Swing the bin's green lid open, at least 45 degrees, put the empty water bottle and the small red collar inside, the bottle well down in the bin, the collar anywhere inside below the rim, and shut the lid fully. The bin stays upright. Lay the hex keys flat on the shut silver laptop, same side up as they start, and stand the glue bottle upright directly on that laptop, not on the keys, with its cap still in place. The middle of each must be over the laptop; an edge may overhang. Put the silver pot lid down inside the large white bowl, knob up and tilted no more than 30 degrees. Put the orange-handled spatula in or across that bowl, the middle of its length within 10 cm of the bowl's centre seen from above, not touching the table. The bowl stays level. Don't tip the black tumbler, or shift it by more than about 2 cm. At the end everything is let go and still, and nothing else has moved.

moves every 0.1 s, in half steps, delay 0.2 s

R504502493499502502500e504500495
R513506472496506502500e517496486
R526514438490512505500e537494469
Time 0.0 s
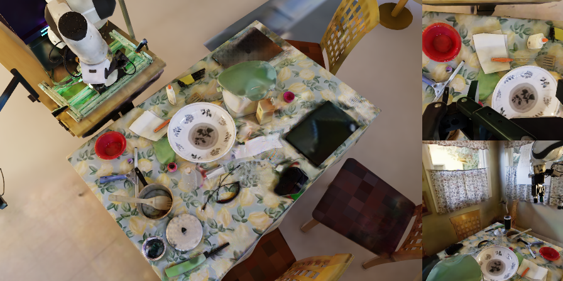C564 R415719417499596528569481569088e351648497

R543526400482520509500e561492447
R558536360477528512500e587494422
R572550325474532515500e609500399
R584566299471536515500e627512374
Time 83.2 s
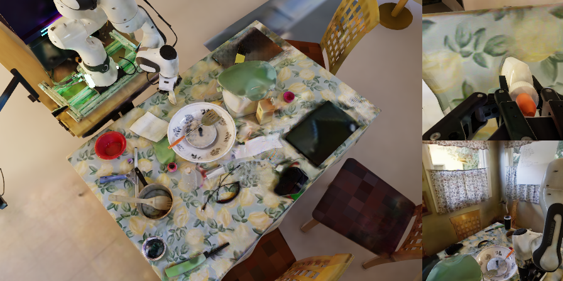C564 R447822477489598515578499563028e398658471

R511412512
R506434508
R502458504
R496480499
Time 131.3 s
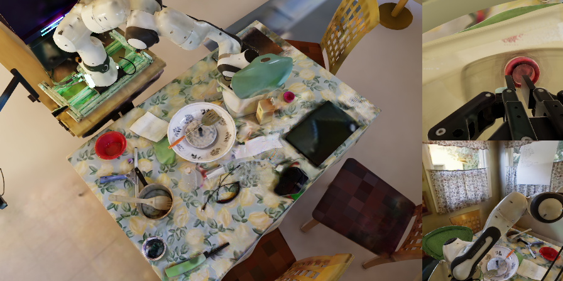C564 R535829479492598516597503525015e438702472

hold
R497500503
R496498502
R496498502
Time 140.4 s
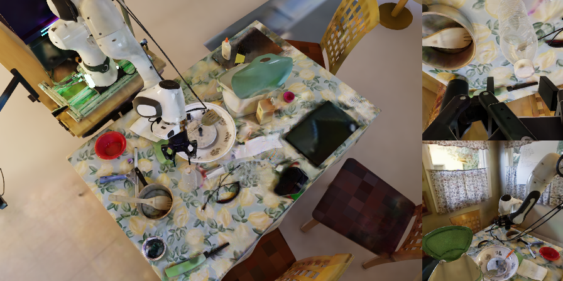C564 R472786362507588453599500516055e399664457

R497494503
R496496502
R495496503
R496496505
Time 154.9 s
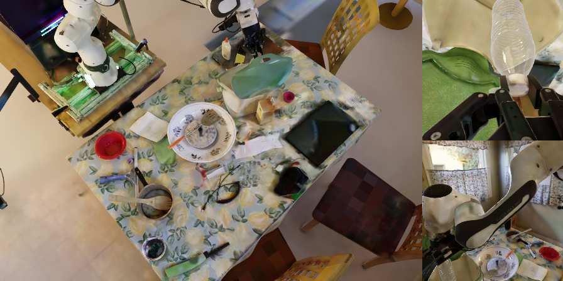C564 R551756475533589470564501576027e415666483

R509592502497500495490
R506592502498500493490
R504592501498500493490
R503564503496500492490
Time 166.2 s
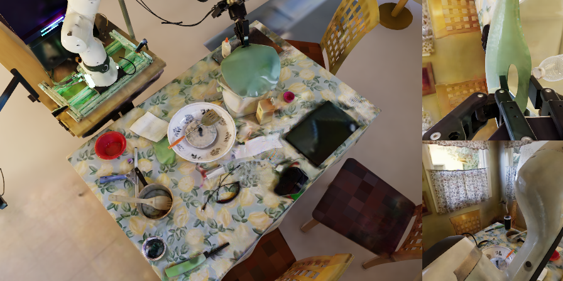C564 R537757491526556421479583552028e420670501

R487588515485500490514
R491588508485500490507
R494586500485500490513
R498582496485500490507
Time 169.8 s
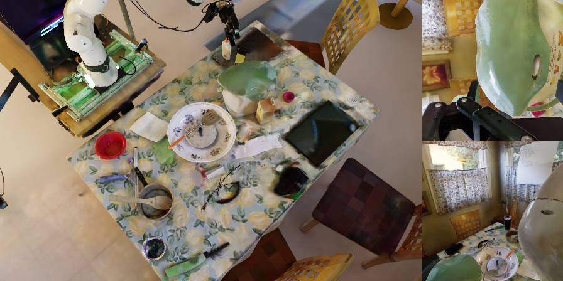C564 R529773510529541413484591538088e426680514

hold
hold
hold
hold
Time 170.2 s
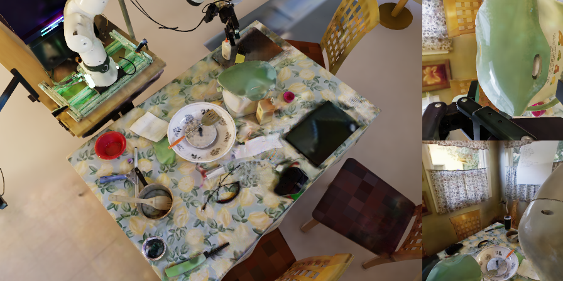C564 R529773510529541413485591538088e426680514

hold
hold
hold
hold
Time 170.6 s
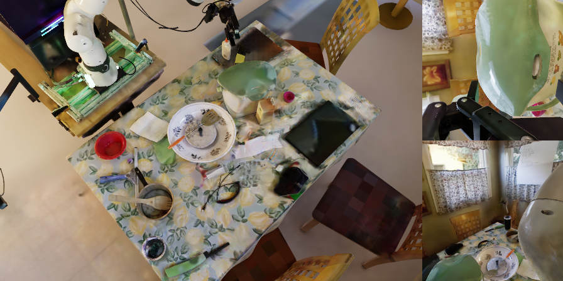C564 R529773510529541413485591538088e426680514

done
